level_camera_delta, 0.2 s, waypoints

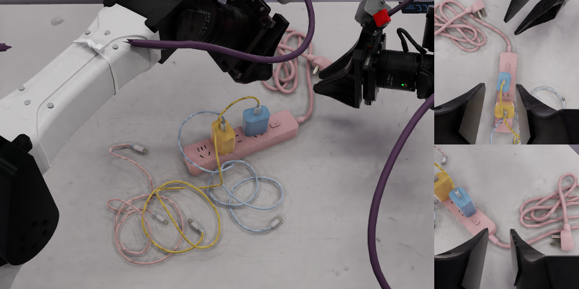R 181 647 571, -90 25 36, 37 1 93, 27. L 68 567 533, 68 62 38, 49 0 -87, 39. Camera 760, 1 83 56, 100 -1 0

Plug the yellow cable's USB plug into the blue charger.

done
